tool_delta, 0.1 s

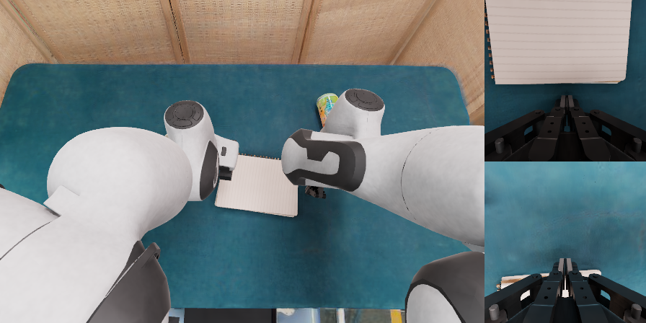R 182 821 240, -11 97 -22, -10 -23 -97, 2. L -85 847 277, 4 100 -4, -14 -3 -99, 1. Camera 868, 1 93 36, 100 -1 0

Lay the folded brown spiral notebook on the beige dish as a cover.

R505484509502503503498 L501493500503500500499
